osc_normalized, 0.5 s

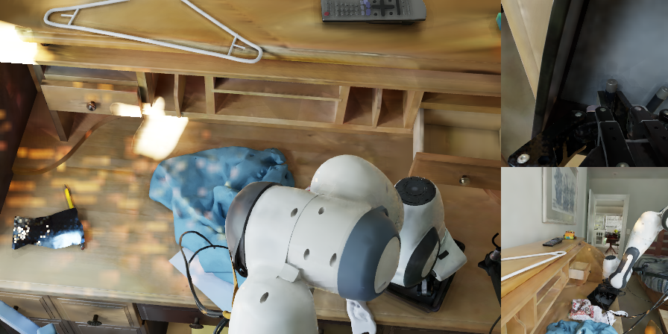R 487 -221 19, 0 -26 -97, 100 6 -2, 9. Camera -188 -26 1352, 54 14 -83, 26 -97 0

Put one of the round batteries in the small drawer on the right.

[0.308, 0.052, 0.562, -0.116, -0.035, 0.500, 1.00]
